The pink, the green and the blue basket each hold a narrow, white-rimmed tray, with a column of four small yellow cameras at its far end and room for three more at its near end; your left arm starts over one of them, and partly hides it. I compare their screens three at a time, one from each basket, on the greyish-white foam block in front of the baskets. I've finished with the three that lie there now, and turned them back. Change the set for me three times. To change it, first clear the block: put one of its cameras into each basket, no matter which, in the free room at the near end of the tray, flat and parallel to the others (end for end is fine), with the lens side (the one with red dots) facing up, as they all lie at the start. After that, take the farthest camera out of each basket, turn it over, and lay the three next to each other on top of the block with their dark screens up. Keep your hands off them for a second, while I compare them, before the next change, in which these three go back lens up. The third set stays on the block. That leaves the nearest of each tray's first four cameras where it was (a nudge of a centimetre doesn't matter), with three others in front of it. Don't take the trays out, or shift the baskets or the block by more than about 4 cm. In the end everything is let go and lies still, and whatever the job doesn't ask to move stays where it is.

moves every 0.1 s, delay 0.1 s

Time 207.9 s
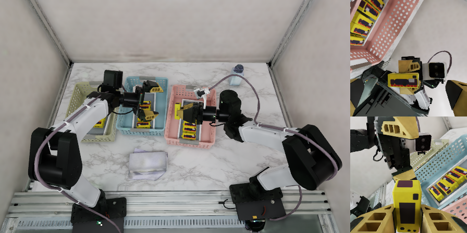C560 R505664353402510516519560578025 L491664362594530513519417553093

R500457486520488514490 L525458482509509483500
R500466488515492510490 L508463490511505489500
R500475492511495507504 L500470493511503492500
R500480495508496505500 L498476493510502494500
R500484496507497504490 L497479492510503495500
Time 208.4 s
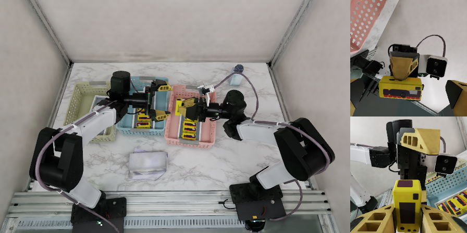C560 R505656351400496507504550587025 L501657359598517508510416553093

R500486498506498503490 L497480492509503495500
R500488500505499503504 L497481492509503496500
R500491501503500502500 L504483486509505496500
R500492502502500501490 L512488481507506497500
R500495503 L518494480505508498500
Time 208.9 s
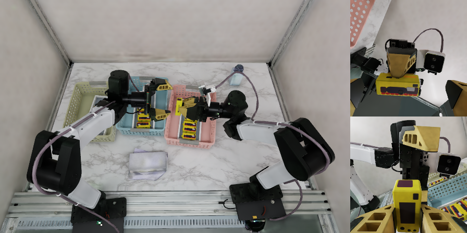C560 R505653350400493504501546589025 L501653356599513506508413549093

R500496503501500501504 L521498479502508499500
R500498502 L515499486502506499500
R499500501500500500490 L507499494502503499500
L502499498
R499501501499500499504
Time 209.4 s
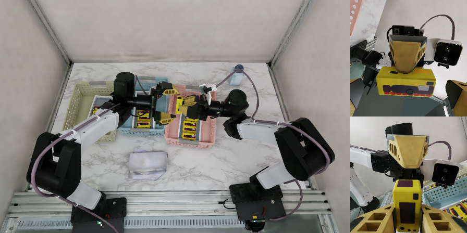C560 R505652350400492504500544590025 L506652350599512498511412547093

R499502500
R499503500499500499490
R500503500
R500503500498500499504
R500503500
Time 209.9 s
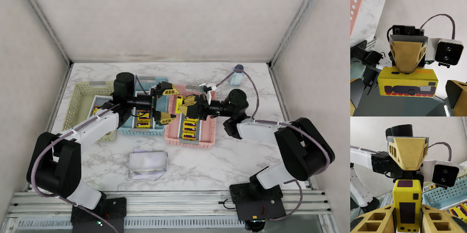C560 R505651350400491504500544590025 L506652350599511498511412546093

R500503500499500499490
hold
R500501499500500500504
hold
R500500499501500500490
